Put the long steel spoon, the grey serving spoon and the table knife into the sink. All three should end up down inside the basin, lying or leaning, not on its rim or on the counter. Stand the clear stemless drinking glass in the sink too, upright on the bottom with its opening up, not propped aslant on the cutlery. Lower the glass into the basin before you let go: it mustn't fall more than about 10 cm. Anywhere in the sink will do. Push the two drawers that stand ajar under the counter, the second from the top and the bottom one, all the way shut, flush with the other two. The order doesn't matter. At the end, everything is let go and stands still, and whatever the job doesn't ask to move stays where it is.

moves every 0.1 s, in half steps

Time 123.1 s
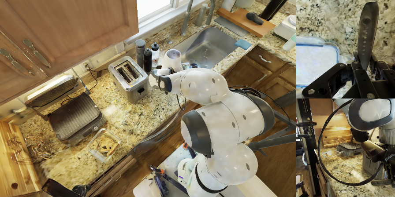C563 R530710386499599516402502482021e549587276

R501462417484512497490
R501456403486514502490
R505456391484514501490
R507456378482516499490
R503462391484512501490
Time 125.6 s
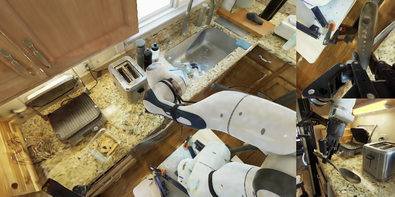C563 R528691314527592471409534525021e579582248

R469508392500510502490
R464514393502510502490
R457520388502510500490
R461518405502508502490
R456526408504508501490
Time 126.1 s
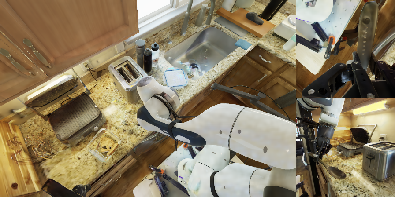C563 R522694300530592473413538531021e581582244

R451530411504508501490
R446536406504510501490
R456532418502508502490
R456536420500508500490
R452540419500508498490
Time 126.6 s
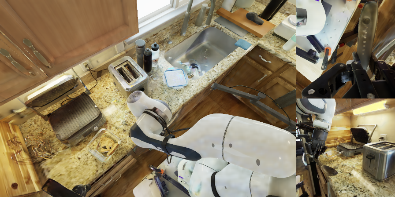C563 R513699289531592477415538536021e579582243

R447546416501510496490
R455542428499508496490
R455546426499508494490
R451548425499508494490
R446550418501510494490
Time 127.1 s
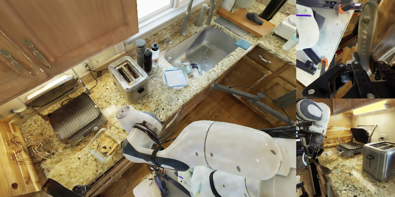C563 R504707278534592479418539542021e573581246

R455540428499508496490
R457542428499508494490
R453542428499510494490
R448546423499510492490
R454538432497508493490
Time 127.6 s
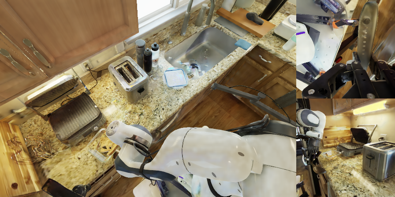C563 R497714269536591482421540546021e564580248

R455544430497504495490
R453548428
R453550424496500501490
R454554420493492507490
R454556418490482513490
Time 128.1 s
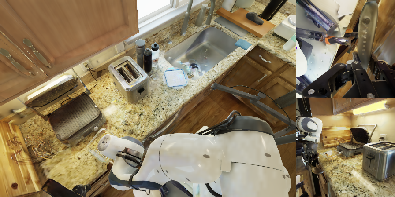C563 R487724257536592484419539544021e551581251

R463548427488482512490
R467550426488478514490
R467552426485474516490
R472548433485476516490
R477552431485474516490
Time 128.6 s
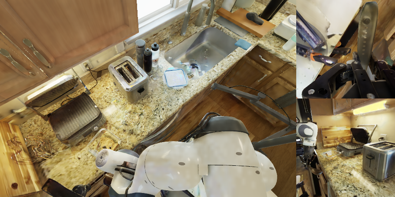C563 R480733246529595486410532531021e542584251

R477558429487474516490
R482552436488476514490
R482556432488474514490
R481558430487472516490
R482552438488476514490
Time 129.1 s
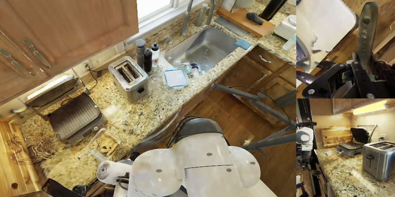C563 R474743235521597486404523514021e532587251

R480556436488476514490
R476558433487474516490
R477552440490476515490
R476556435490474515490
R474560435490472515490
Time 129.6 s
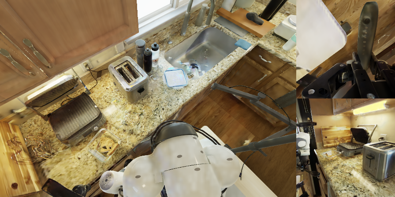C563 R469753224513598484401512497021e521593250

R475554441490476513490
R475558439492474515490
R473560439491472517490
R476554446492474515490
R477558444494472515490
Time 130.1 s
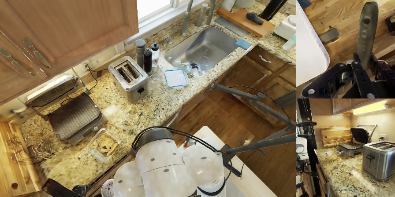C563 R463763213505598481402501482021e509602249

R473562441494470515490
R476556448494472515490
R474560445494472515490
R472562445493470517490
R474556449495472515490
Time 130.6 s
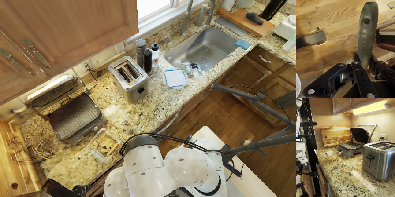C563 R458773202498597477406490467021e499613247

R472552461496474514490
R468546473496476514490
R463532504498482510490
R460520532499488506490
R467510539501492504490
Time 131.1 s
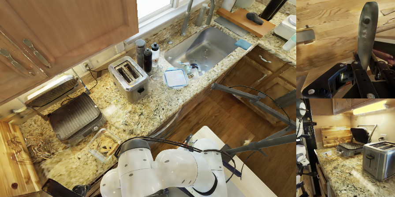C563 R451780199494597475411483458021e493622246

R478502537
R491500529
R498500522500494498490
R498500522500494498490
R496502526500494498490
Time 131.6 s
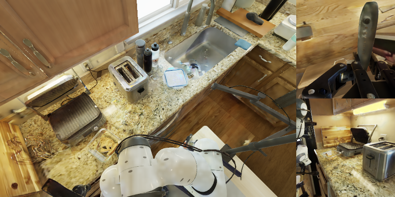C563 R448780201493597475411482458021e492622248

R488502535
R483502540
R479502545
R476502547
R476504547
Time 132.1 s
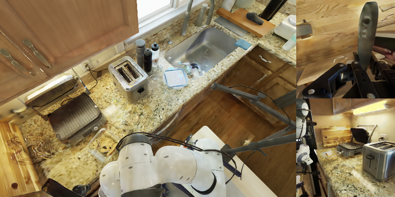C563 R446780205493597475411483457021e492622250

R479504543
R484504538
R486504534
R489504533
R489504531
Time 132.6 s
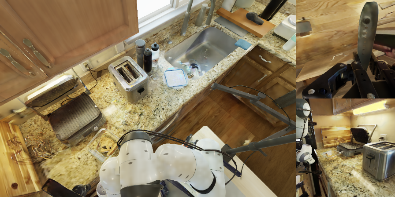C563 R443781208493597475411483458021e492623253

R489504533
R489504533
R489504533
R489504533
R489504533
R489504533
R489504533
R489504533
R489502533
R501498504488506498490
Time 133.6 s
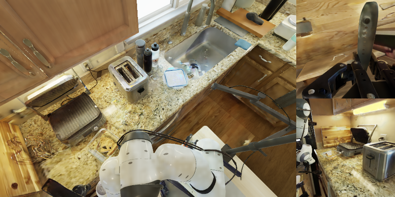C563 R443781208494597475411483457021e492624254

R514494478478516497490
R516496474478518497490
R526510453473522494490
R534524437471526493490
R533522445475522494490
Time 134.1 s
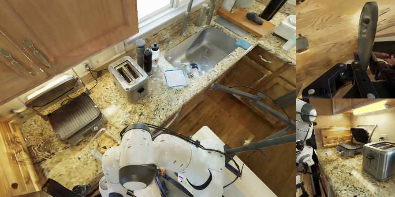C563 R444782201493592462407480470021e490629263

R524542449483510491490
R515558456492500487490
R502556462496494489490
R496568461498490489490
R493580467500488490490
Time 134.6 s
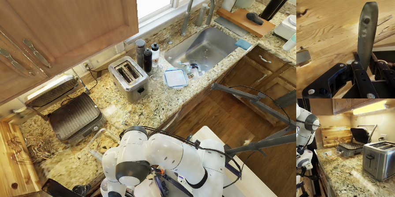C563 R445792194497590457405484472021e486641263

R494578473502488490490
R494586475502486490490
R492590472502486490490
R492580474501486492490
R494584477499486492490
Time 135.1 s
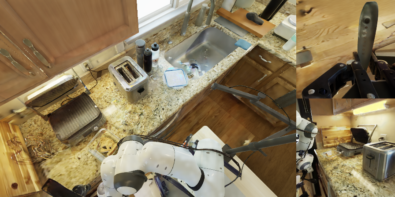C563 R443807189505591459407490466021e483654256

R496590477499484492490
R499582482499486492490
R504586488501484492490
R509592493504480490490
R511578496504480490490
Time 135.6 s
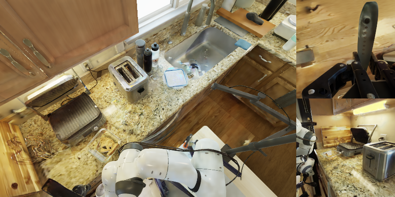C563 R444822188513591461409496459021e482667250

R517580505509476493490
R524582512517470495490
R522564512515474496490
R530564517517472495490
R537564524519470495490
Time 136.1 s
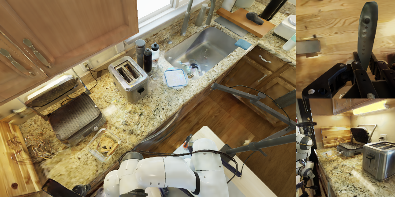C563 R447836190521594472416502446021e484677240

R532550525517476495490
R537552532519476495490
R543556537521474493490
R537544532517480493490
R541550537519478493490
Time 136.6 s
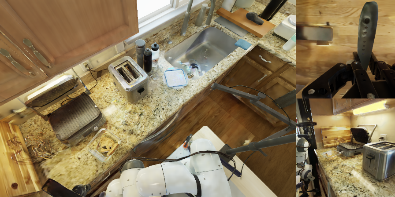C563 R454846197526596486425511435021e487683232

R544554541521476493490
R537544534519482493490
R535546536521480493490
R534546538523476494490
R517538547517482495490
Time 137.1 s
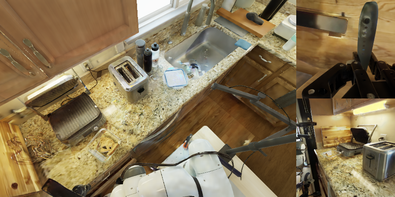C563 R460853203529596500434520428021e490689227

R500528551513490496490
R489516545507496497490
R486506536
R490500527
R495498521
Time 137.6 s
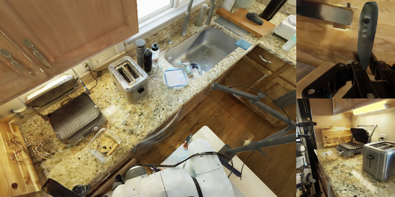C563 R458857209528596506436523427021e492693226

R497498520
R497500522499498494490
R491502531
R484502538
R479504545
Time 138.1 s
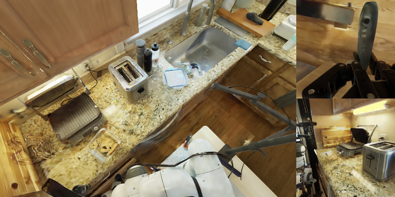C563 R457857210529595507436525427021e492693227

R476504549
R476504551
R478506547
R483506544
R485506540
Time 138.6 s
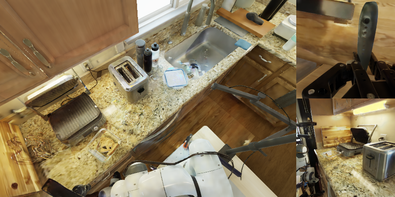C563 R452857215529595506436524427021e491695231

R488506537
R490506535
R491506533
R491504531
R491504531
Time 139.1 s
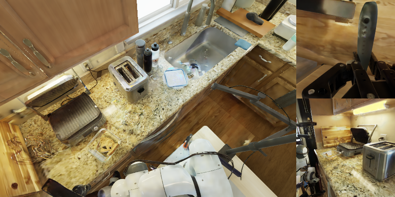C563 R452857216530595506436525427021e492696231

R489502531
R489502531
R489502531
R489502531
R489502531
R489502531
R503482509
R514464486
R516444462
R520426438
R510414423489506502490
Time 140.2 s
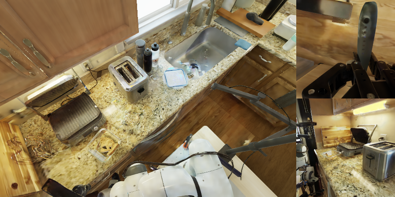C563 R451855213528596506437523426021e491693229

R499408419478516509490
R481404416470524511490
R471402418464528510490
R461400417462530510490
R455398412460528512490
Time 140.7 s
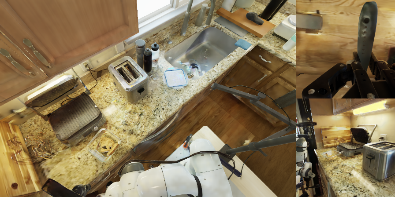C563 R441841193515598485425502434021e487682231

R455398412459526514490
R457398412459526516490
R471396429459526516490
R482392447457526515490
R510374487468528507490
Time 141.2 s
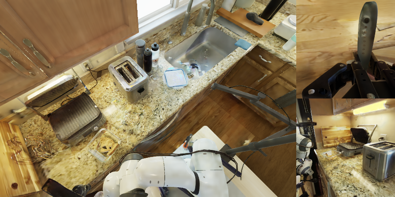C563 R429827178499593462416478450021e484677240

R529354521476532496490
R558346556485530490490
R561374550494516489490
R579376563496514489490
R589378575496518487490
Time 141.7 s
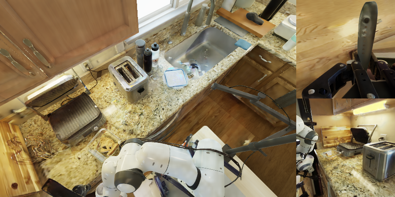C563 R430806185490588453408474471021e483661258

R596370584496524487490
R585396566496516489490
R590390571496516487490
R596384572498518488490
R607372576503516482490
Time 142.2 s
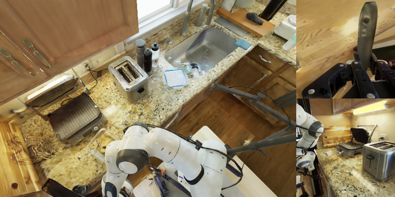C563 R439790197488586451404477484021e487646272

R594394558505508485490
R599390563509504479490
R612384560514498474490
R596406546512496476490
R603394553516494474490
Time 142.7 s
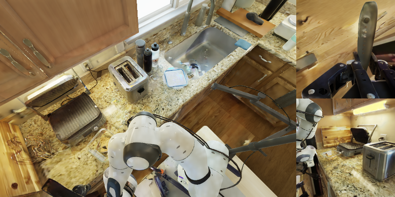C563 R450775206496589454402487485021e496625275

R614388561519492471490
R597410552518494477490
R606402560520494475490
R613396565523494473490
R627384569525494470490
